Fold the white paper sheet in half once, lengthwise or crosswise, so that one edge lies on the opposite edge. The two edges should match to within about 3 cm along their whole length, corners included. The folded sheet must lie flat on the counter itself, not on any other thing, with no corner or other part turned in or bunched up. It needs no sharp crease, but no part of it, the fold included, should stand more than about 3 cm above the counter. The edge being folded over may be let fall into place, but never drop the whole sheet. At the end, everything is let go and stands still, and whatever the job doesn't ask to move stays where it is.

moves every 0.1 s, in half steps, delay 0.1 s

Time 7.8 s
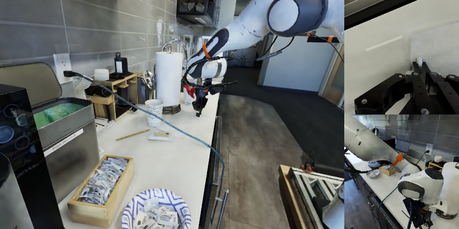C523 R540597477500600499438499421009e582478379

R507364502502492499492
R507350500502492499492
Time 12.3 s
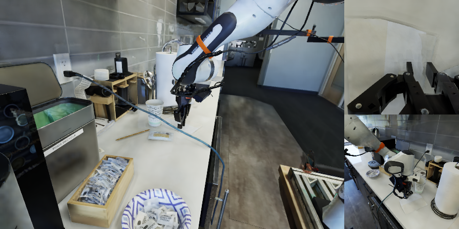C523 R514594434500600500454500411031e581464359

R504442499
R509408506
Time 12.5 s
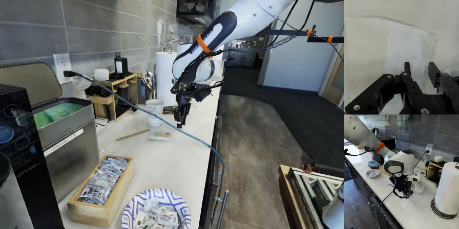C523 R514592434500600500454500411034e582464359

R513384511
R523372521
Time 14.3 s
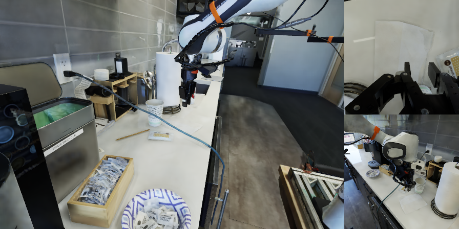C523 R518569438501600500453500412034e591457355

hold
hold
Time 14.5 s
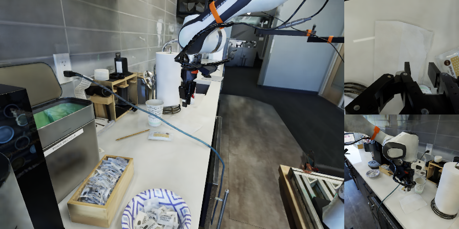C523 R518569438501600500453500412034e591457355

hold
hold
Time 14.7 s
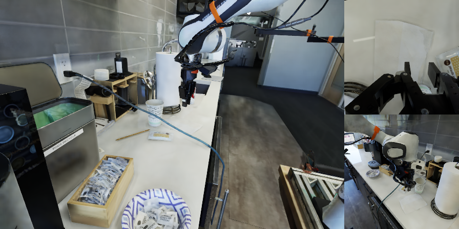C523 R518569439501600500454500411034e591457355

hold
hold
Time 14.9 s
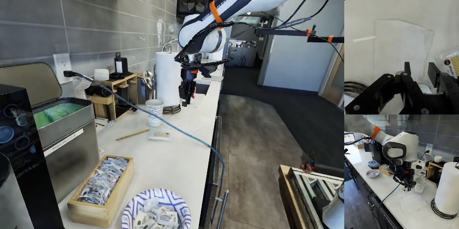C523 R518569439500600500454500411034e591457355

hold
hold
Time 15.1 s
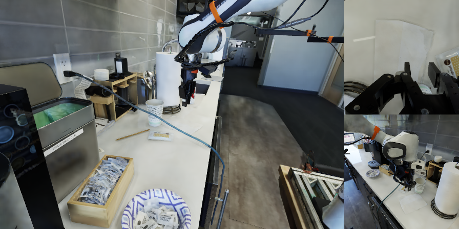C523 R518569439500600500454500411034e591457355

hold
hold
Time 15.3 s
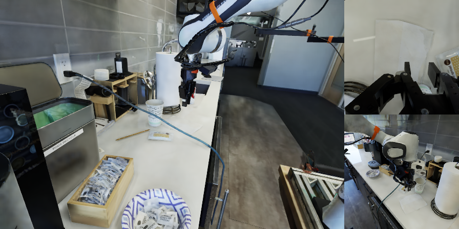C523 R518569439500600500454500411034e591457355

hold
hold
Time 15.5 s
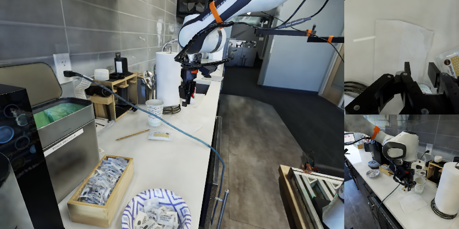C523 R518569439500600500454500411034e591457355

hold
hold
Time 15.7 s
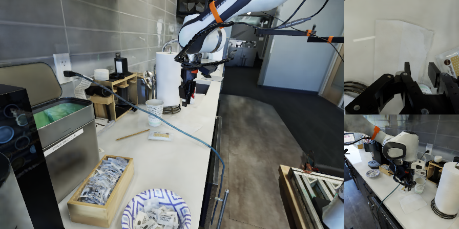C523 R518569439500600500454500411034e591457355

done
